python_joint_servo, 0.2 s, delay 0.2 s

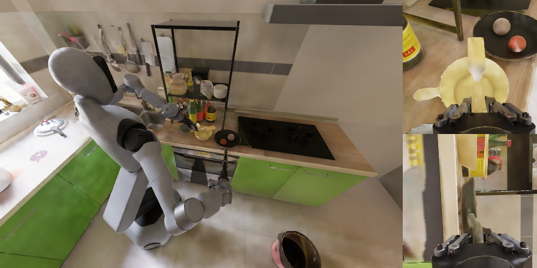R joints -106 30 36 81 -46 25 47, 392 -483 43, 94 34 2, -1 -1 100, 16. L joints 149 76 -103 -102 -124 22 -48, 481 -182 95, 45 -43 -78, -70 -72 0, 24. Camera -219 -652 861, 61 38 -69, 52 -85 0
right.servo_j([-1.844, 0.529, 0.623, 1.412, -0.794, 0.436, 0.824])
right.gripper.move(0.016)
left.servo_j([2.600, 1.326, -1.799, -1.774, -2.158, 0.383, -0.829])
left.gripper.move(0.024)

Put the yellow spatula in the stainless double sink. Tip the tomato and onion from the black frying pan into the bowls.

right.servo_j([-1.953, 0.492, 0.718, 1.484, -0.750, 0.426, 0.831])
right.gripper.move(0.000)
left.servo_j([2.549, 1.283, -1.822, -1.811, -2.180, 0.440, -0.798])
left.gripper.move(0.000)
